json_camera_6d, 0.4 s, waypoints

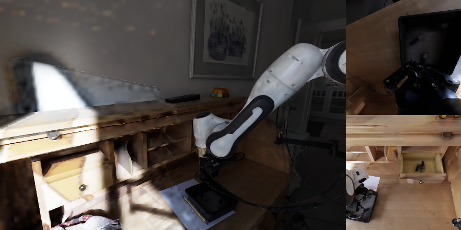R 173 319 781, 17 93 32, -86 30 -41, 10. Camera 539, 0 -98 -21
{"arm": {"position": [0.173, 0.319, 0.781], "rotation": [0.475, 0.208, -0.855, -0.864, 0.296, -0.408], "gripper": 0.010}}

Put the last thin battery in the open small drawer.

{"arm": {"position": [0.194, 0.266, 0.759], "rotation": [0.478, 0.185, -0.859, -0.859, 0.301, -0.413], "gripper": 0.000}}
